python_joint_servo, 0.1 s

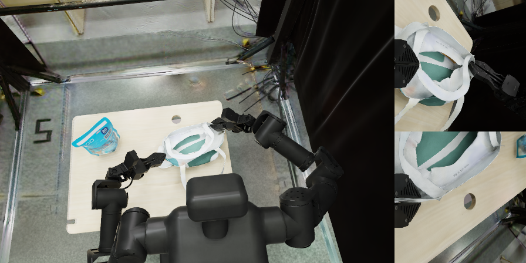R joints -31 -46 46 -104 -26 40 33, 497 -75 80, 30 62 -73, 93 -37 7, 6. L joints 26 27 16 -131 2 30 -64, 344 178 139, 43 -73 -54, -86 -51 0, 0. Camera -19 38 1340, 36 -2 -93, -10 -99 -2
right.servo_j([-0.544, -0.796, 0.808, -1.823, -0.449, 0.695, 0.584])
right.gripper.move(0.006)
left.servo_j([0.449, 0.464, 0.277, -2.282, 0.039, 0.515, -1.112])
left.gripper.move(0.000)

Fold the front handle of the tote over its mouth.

right.gripper.move(0.000)
left.servo_j([0.442, 0.458, 0.231, -2.124, 0.024, 0.316, -1.171])
